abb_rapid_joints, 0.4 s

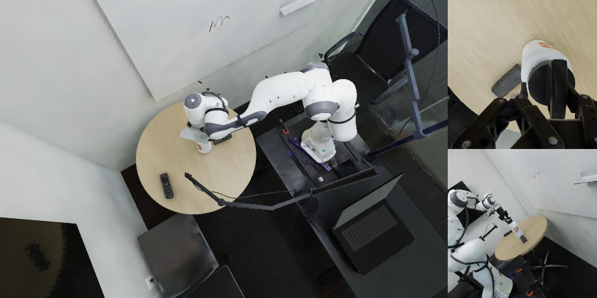R joints 69 24 -8 -95 4 119 107, 591 -306 262, -1 1 -100, 68 -73 -1, 50. Camera 715 140 1384, -15 -26 -95, -86 50 0
MoveAbsJ [69.0,24.4,-7.5,-95.3,3.6,118.9,107.0], vmax, fine, tool0;
g_MoveTo 49.5;

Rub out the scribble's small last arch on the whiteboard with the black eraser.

MoveAbsJ [69.0,19.3,-7.3,-94.7,-0.4,114.0,96.0], vmax, fine, tool0;
g_MoveTo 50.6;
